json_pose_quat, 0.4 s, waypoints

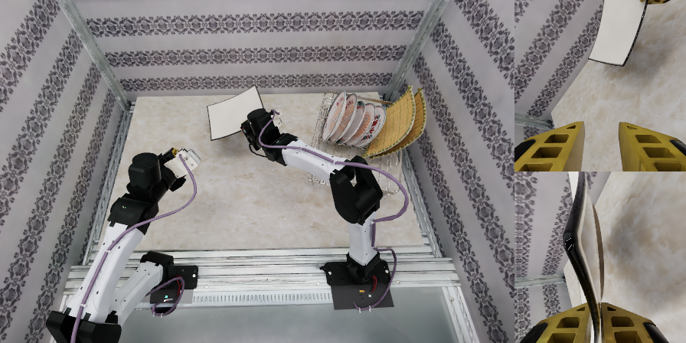R 464 36 172, 77 38 -52, -35 -43 -83, 4. L 289 229 257, 87 -23 -43, -47 -59 -65, 23. Camera -160 5 952, 49 0 -87, -2 -100 -1
{"right": {"position": [0.464, 0.036, 0.172], "rotation": [0.383, -0.789, 0.369, -0.309], "gripper": 0.004}, "left": {"position": [0.289, 0.229, 0.257], "rotation": [0.144, -0.730, 0.426, -0.514], "gripper": 0.023}}

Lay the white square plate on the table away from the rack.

{"right": {"position": [0.473, 0.098, 0.172], "rotation": [0.468, -0.752, 0.367, -0.283], "gripper": 0.000}, "left": {"position": [0.288, 0.229, 0.257], "rotation": [0.145, -0.730, 0.426, -0.514]}}
